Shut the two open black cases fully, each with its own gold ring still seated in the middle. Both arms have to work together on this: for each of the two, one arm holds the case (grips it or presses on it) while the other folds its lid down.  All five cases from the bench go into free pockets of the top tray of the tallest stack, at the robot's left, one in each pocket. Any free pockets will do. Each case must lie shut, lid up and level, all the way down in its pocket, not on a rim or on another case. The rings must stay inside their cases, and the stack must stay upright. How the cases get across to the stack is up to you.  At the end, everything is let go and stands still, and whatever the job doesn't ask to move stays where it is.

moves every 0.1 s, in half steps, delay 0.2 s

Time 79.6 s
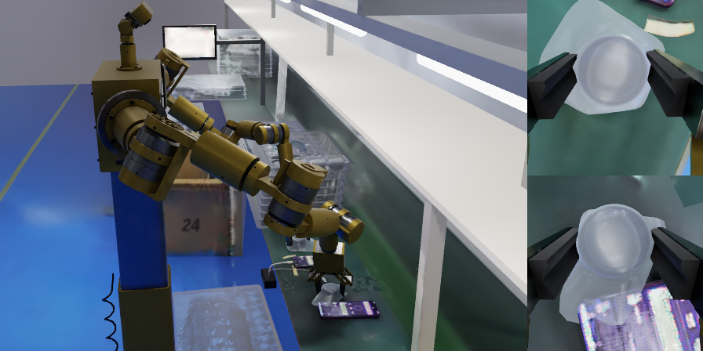C520 R552734648510587548598499481055e515629544 L531732723515594471412499452056e473656801

R506438499500520498490 L501394536
R506438501500530498490 L499398548
R504436501500532498490 L498400554
R504434501499534496490 L498398554
R503434505499522496490 L496398552
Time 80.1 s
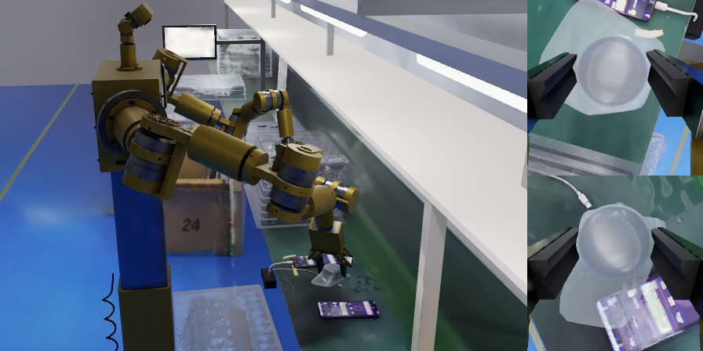C520 R553719648518587547593501463055e516619541 L530705731514594470410499456056e480646806

R503432507501512496490 L496398552
R503436505502508498490 L496398554
R504436503 L498398554
R504436501 L498398552
R504436501 L496398552
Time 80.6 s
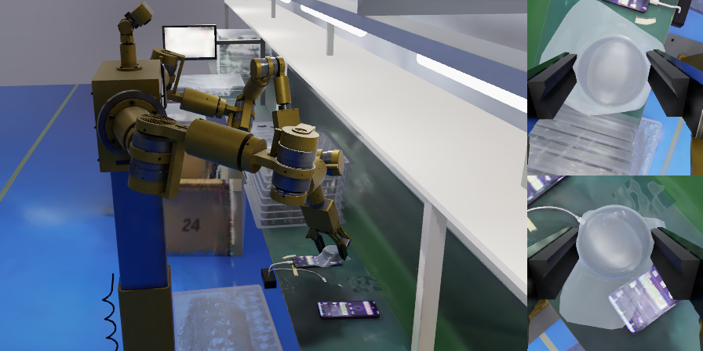C520 R553704648526587542585500448055e517611541 L527680745514594470410499456056e484634814

R504460503 L499438530
R504486503 L505478509
hold
hold
L499504518e494506515
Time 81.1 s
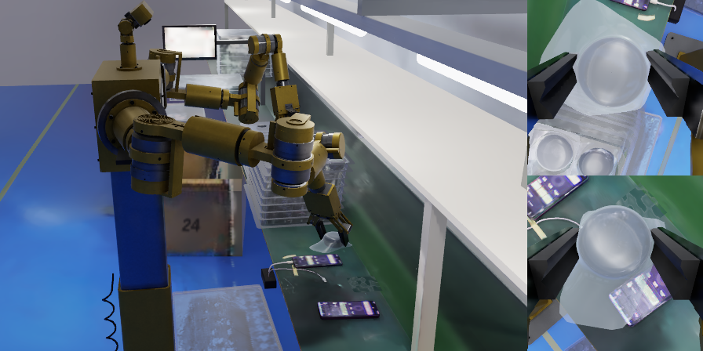C520 R553694648527587542585500448055e517606541 L526665753515594470410500455056e486625819

L500516567498500502490e478522549
L497532629495500503490e454538588
L485544680495496505490e427546620
L468546710497494504490e405540633
L453538719e391530629
L443526704502494498490e390518613
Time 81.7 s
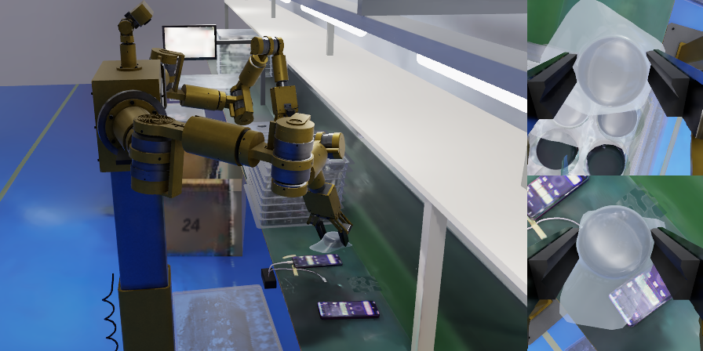C520 R553694648527587542585500448055e517606541 L524671781513593467410497457056e476631836

L445516664505494497490e404506587
L460508605504496499490e435500553
L481502546e473498520
L497500510
hold
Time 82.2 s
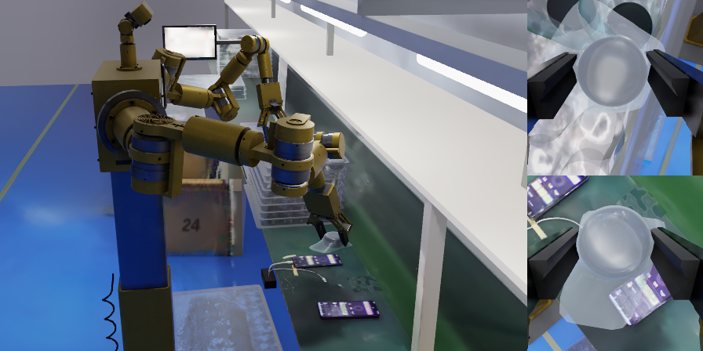C520 R553694648527587542585500448055e517606541 L513676821515594470411500455056e455635858

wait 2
R503502507e505502509
R510512526e512506528
R514524553e522514556
R514536583e530522583
R508550606500500502490e530530608
R499560625e525538629
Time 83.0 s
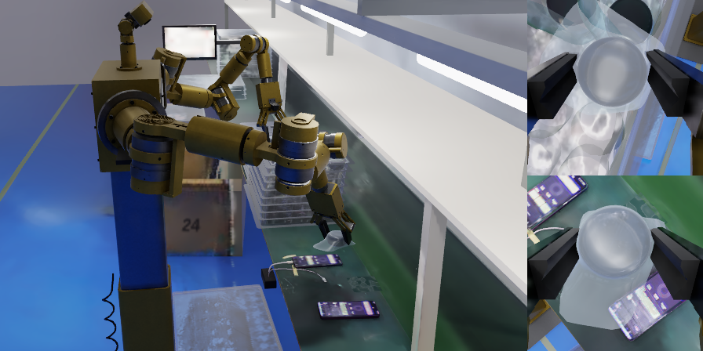C520 R557697655528586543585499447055e520608549 L513676821515594470411500455056e454635859

R485566641e515544644
R467572651e501546652
R448572654e485546655
R432568652e469546653
R422562644e456542645
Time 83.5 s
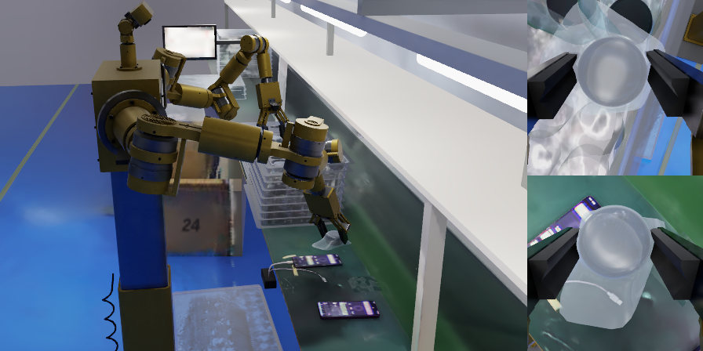C520 R557712688528586542584499446055e523618580 L513676821515594470411500455056e454635859

R413554630e448536632
R414544614e444528613
R421534593500496500490e446522591
R435524569e458514566
R458514540e474508539
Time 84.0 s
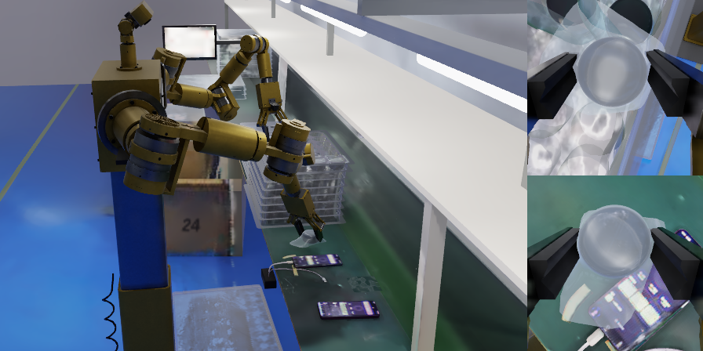C520 R540726719528586542585499447055e513626612 L513676821515594470411500455056e454635859

R481504517e490504515
R493500505
hold
hold
hold
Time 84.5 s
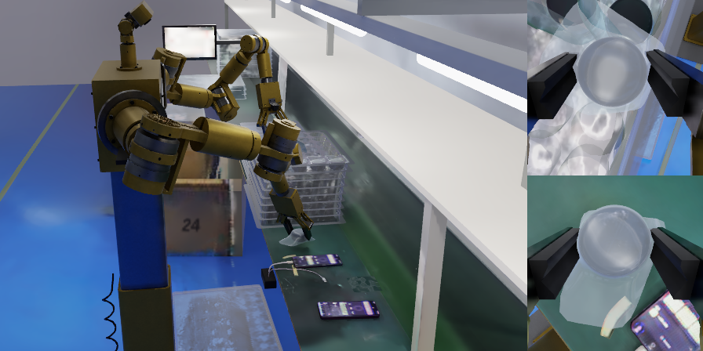C520 R533729726527586543586499448055e507628620 L513676821515594470411500455056e454635859

R500512500 L499512506
R500522500 L500522510
R500516498 L499516506
R498514500 L498514502
R500518500 L500518502
R498520500 L498520502
R498518500 L498518502
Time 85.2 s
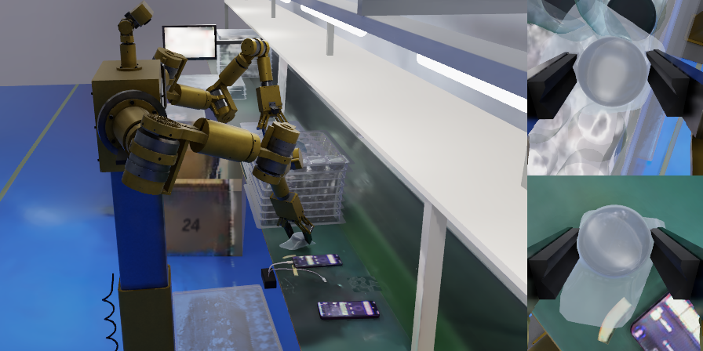C520 R533732726527586542585499447055e506630620 L513680822515594469410499455056e452637859

R498512500 L498514502
R498510500 L500512500
R498508500e495516495 L500508500
R498506500e497516495 L500506500
R496504501500498502519 L500504500500500500514
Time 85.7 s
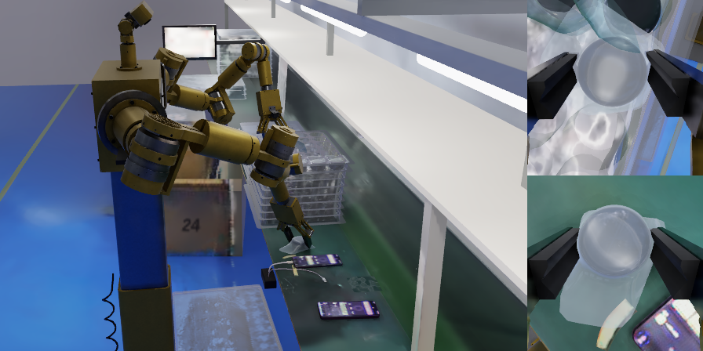C520 R533736726527586542585499447055e505632621 L513683822514594469411499455056e450639859

R500502500500498500519 L500502500500500500508
R500500500500500500516 L500500502500500500506
L500500500
hold
hold
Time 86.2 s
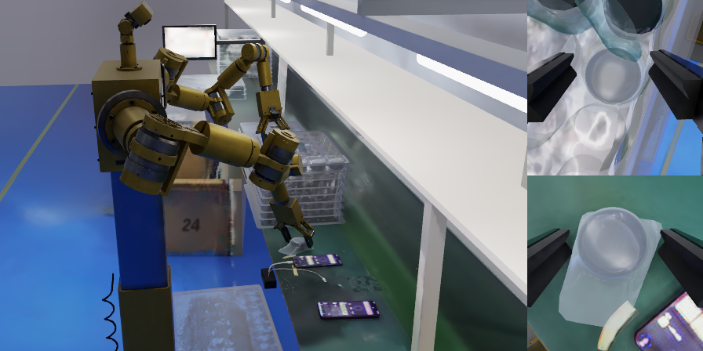C520 R533736726527586543586499449072e505634621 L513684822515594469411499455064e450639859

hold
R500476500 L502464484500500500509
R500452500 L505428468500500500509
R493438483 L519420442501502496507
R480438461 L522430422
R471440439 L521436412
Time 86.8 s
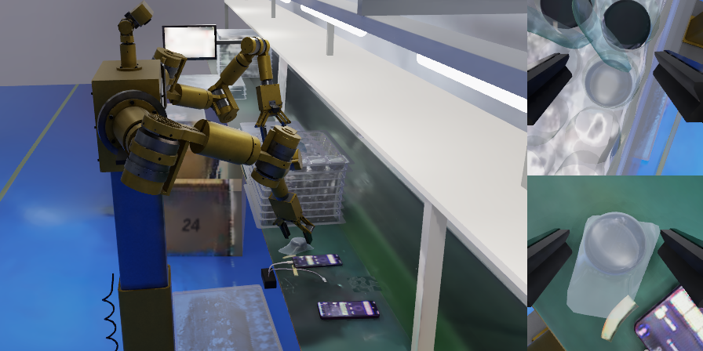C520 R531731726526587543586499449072e507631619 L513676818514594469411499454071e456635857

R466440430 L522436410
R465440426 L522436410e557446458
R465440426 L520436410e553440459
R465440426 L519436416
R463440426 L519436412
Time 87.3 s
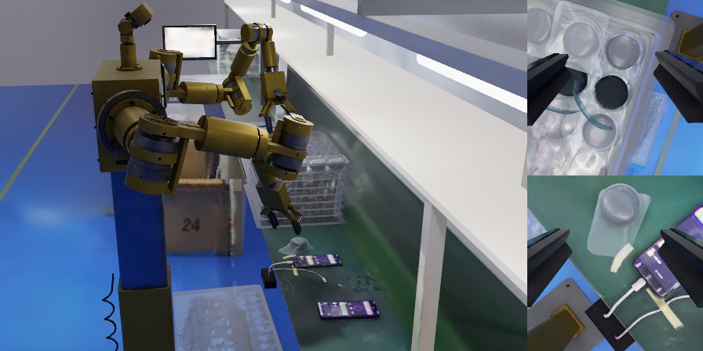C520 R521715710526587543586500449072e517622606 L518660796515594470411499455072e472625846

R480464457 L512460447
R500488488 L505486483
hold
hold
hold
